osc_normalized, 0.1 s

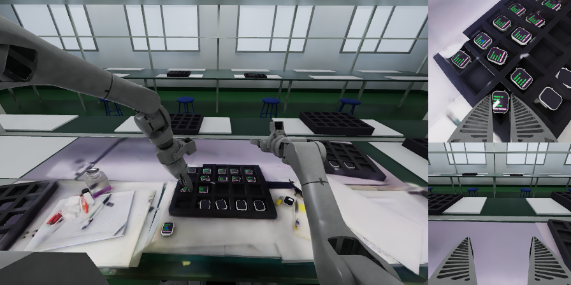R 515 -228 118, 90 -1 -43, 0 -100 1, 119. L 283 133 32, 17 -20 -97, -72 -69 1, 35. Base. Camera -240 24 553, 86 0 -51, 0 -100 1

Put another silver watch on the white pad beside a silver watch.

[0.000, 0.000, 0.000, 0.000, 0.000, 0.000, -0.99, 0.005, 0.003, -0.009, 0.002, -0.005, 0.000, 0.42, 0.000, 0.000, 0.000]
